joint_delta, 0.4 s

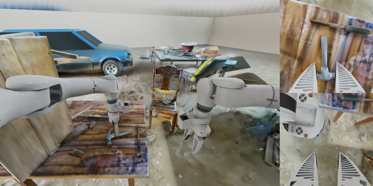R joints 37 -70 -97 -132 1 -52 78, 420 -236 145, 0 0 -100, 98 18 0, 71. L joints -34 30 101 -74 -23 57 -61, 582 177 67, 0 0 -100, -96 -27 0, 62. Base. Camera 49 25 667, 87 0 -50, 0 -100 0

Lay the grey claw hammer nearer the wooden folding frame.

R500500500500500500500499 L503488502517500500500501 B500500500
